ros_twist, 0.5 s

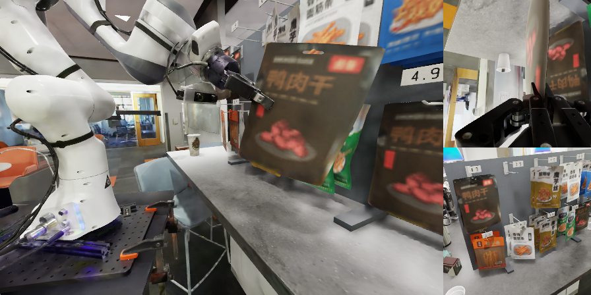R 471 -152 309, 62 -53 -58, 64 76 0, 8. Camera 316 -531 291, 13 97 -19, 99 -14 -3

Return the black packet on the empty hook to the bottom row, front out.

twist: {linear: {x: 0.059, y: -0.072, z: -0.068}, angular: {x: -0.05, y: -0.06, z: -0.11}}
gripper: {position: 0.008}
